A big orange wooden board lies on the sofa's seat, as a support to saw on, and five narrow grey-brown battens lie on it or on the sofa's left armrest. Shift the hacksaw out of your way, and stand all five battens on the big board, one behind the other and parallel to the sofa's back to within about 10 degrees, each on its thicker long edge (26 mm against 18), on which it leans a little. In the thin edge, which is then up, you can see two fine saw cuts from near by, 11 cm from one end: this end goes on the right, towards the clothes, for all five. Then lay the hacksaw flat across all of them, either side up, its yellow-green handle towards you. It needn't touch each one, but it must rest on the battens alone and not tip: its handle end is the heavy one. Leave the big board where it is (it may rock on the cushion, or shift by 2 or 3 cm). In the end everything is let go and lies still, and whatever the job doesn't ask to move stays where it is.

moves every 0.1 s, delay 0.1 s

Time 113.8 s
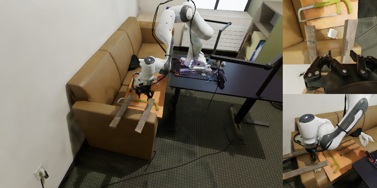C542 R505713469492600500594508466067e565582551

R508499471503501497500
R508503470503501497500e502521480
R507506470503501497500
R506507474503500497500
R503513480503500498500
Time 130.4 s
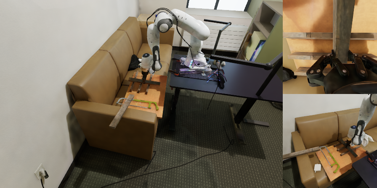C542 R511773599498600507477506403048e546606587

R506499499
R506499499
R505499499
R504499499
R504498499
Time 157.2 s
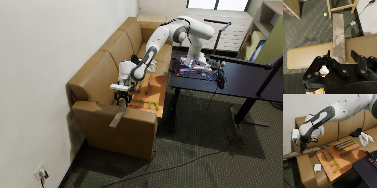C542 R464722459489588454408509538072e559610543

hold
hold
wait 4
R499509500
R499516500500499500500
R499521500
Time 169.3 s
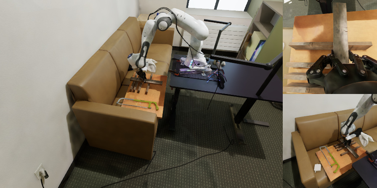C542 R515767594547588495478507403050e546606594

R491513507
R490511507
R490511506
R491511506
R492510505
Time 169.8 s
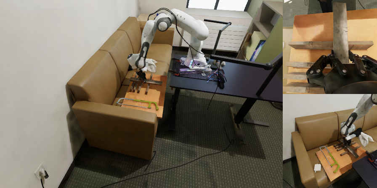C542 R515768595547588496478507403050e545608593

R495508503
R497505501
R498501500
hold
R500497500
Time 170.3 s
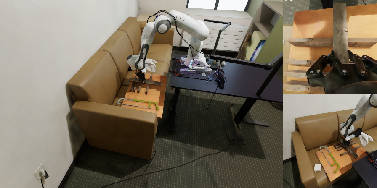C542 R513771596546589498479509403050e545611592

R501497500
R502497499
R503497499
R503497499
R503497499
R503497499
R503497499
R503497499
R502497499
R502497499
R501497499
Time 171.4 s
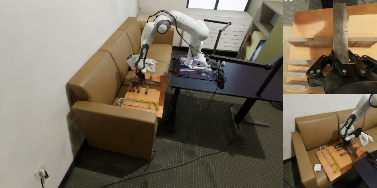C542 R513771596546589498479509403050e545611592

R501497499
hold
hold
hold
hold
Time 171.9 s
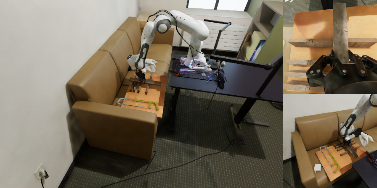C542 R513770596546589498479509403050e545610592

hold
R499504500
R499507500
R499508500
R498510500
R498510500
R498510500
R498510500500500500515
R497509500500500501515
R496509500500500501515
R496508500500500501508
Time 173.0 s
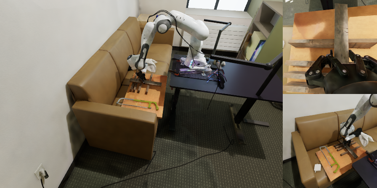C542 R514771596547588498478509403061e545611592

R497507500
R498506500
R499504500
R499502500
hold
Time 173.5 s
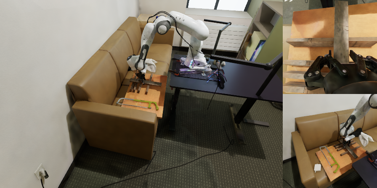C542 R513773596546589498478509403065e545613592

hold
hold
R500492500502500500500
R500486500505500499500
R500478498510500498500
R501471498515499497500
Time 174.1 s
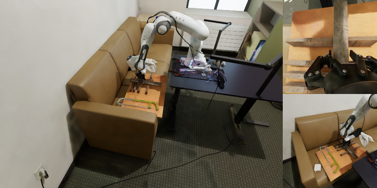C542 R512772595546589498477510403065e545613590

R503470497522498495500
R504472497526497493500
R504478496528497493500
R501484497530497493500
R499490499530497494500
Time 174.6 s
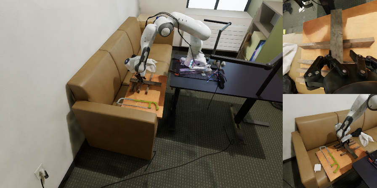C542 R513765591552584519478534409065e546611577

R497495501531497494500
R495499503530496496500
R493501504529495498500
R492504506527492503500
R491504507526489506500
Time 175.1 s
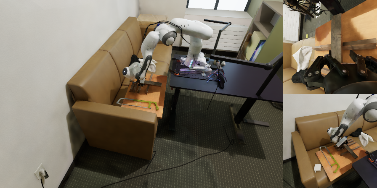C542 R514763587556570545482563425065e549620561

R492504508525485508494
R492503507524483509495
R492502506523481510493
R491502506522480510500
R490505507520481509500
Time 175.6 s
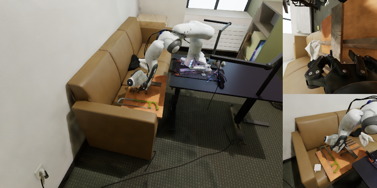C542 R514767586540558571486580442057e555630548

R489507509518482508500
R489510512514485507500
R488512515510488505500
R489510518506491503500
R489507519504494502500
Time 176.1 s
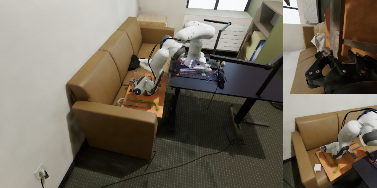C542 R514771588524546585488589455056e562638539

R489503517502496502500e495504508
R489499514502496502500e493498508
R491498512501497501500
R495499511
R496499508
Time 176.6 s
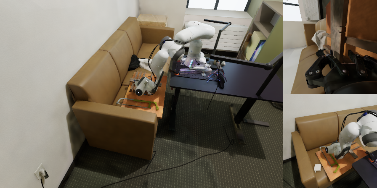C542 R513772594520543588488590458056e562641541

R498498508
R499498509
R500498508
R499497507e494490505
R499497505e494490505
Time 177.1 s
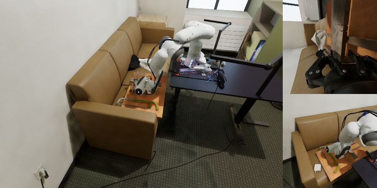C542 R513773596520544588488590458056e561641542

R499497503
R499496502
R498495501
R499495500
R500495500
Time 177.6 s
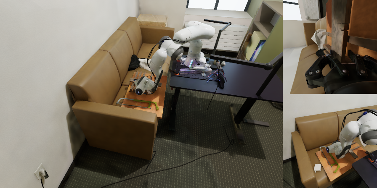C542 R512773597519543588489590458056e560640543

R502496500
R502498500
hold
hold
hold
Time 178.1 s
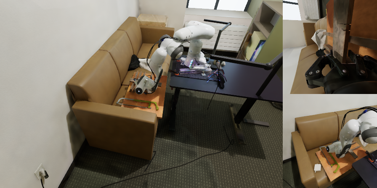C542 R513772597519544588489590457056e559638543

hold
hold
hold
R499500502500500502460
R499500503501500504460
R500498505501500504460
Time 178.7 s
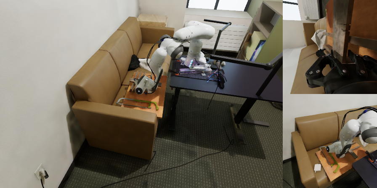C542 R513772597519544588489590457054e559638543

R500495506501499503460
R500494506500499502465
R501492508500499501468e498488500
R501488508500499501469e497485500
R502485508500500501473
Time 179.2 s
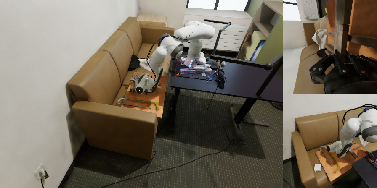C542 R513770598517544588486589458026e559636543

R503488506500501500476
R502489505501501500477
R501490503501501500478
R500491502
R500492502
